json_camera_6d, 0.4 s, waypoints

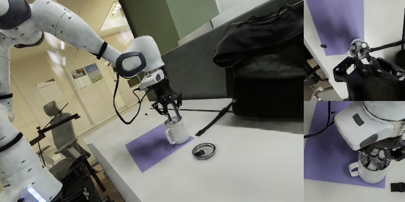R 94 67 668, 39 90 21, 89 -43 18, 37. Camera 352, -39 -90 -20
{"arm": {"position": [0.094, 0.067, 0.668], "rotation": [-0.253, -0.114, 0.961, 0.886, -0.426, 0.183], "gripper": 0.037}}

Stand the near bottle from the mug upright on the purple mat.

{"arm": {"position": [0.100, 0.100, 0.668], "rotation": [-0.264, -0.101, 0.959, 0.883, -0.426, 0.198], "gripper": 0.037}}
